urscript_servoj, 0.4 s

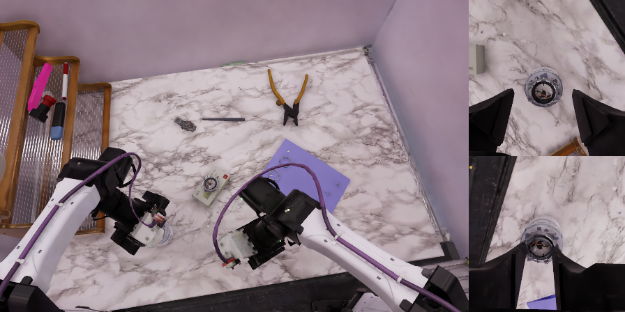R joints 43 88 65 -60 -29 -73, 166 -74 102, -26 43 -87, 88 48 -3, 33. L joints -13 94 72 -84 37 115, 220 177 120, -35 -53 -77, -84 54 0, 78. Camera 74 -24 891, 39 -1 -92, -6 -100 -1
servoj([0.7509, 1.5345, 1.1263, -1.0395, -0.5038, -1.2752]) # right
rq_move(156) # right
servoj([-0.2329, 1.6468, 1.2631, -1.4594, 0.6474, 2.0108]) # left
rq_move(23) # left

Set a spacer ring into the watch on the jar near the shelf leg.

servoj([0.7433, 1.5351, 1.1221, -1.0326, -0.5054, -1.2826]) # right
rq_move(168) # right
rq_move(22) # left
